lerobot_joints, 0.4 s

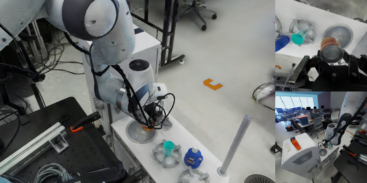R joints 14 65 0 -104 -11 181 7, 590 163 153, 19 6 -98, -31 95 0, 65. Camera 190 -365 924, 40 62 -67, 84 -54 0
{"j1.pos": 13.8, "j2.pos": 65.3, "j3.pos": -0.4, "j4.pos": -104.0, "j5.pos": -11.0, "j6.pos": 181.2, "j7.pos": 6.5, "grip.pos": 74}

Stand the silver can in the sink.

{"j1.pos": 18.0, "j2.pos": 73.5, "j3.pos": 0.0, "j4.pos": -93.6, "j5.pos": -10.3, "j6.pos": 178.6, "j7.pos": 7.5, "grip.pos": 29}
